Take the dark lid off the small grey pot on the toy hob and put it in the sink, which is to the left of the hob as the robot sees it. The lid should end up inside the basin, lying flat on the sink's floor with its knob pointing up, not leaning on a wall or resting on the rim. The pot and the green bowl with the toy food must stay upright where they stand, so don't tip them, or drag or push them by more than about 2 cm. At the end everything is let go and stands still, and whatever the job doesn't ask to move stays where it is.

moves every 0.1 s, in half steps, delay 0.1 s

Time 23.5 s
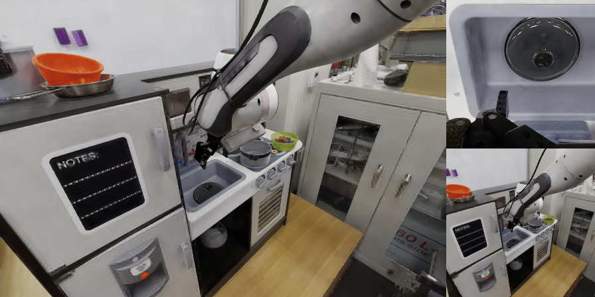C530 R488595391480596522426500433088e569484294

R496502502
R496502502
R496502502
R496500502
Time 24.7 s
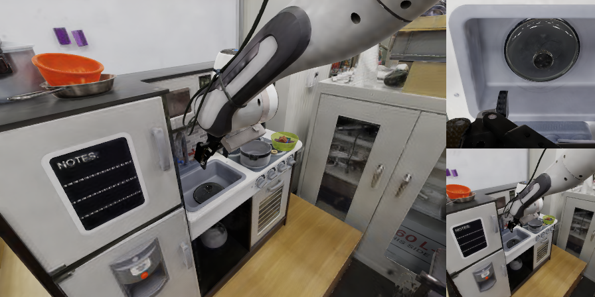C530 R488595390480596522426500433088e569484294

R498502504
R498500504
R498500504
R498502504
done
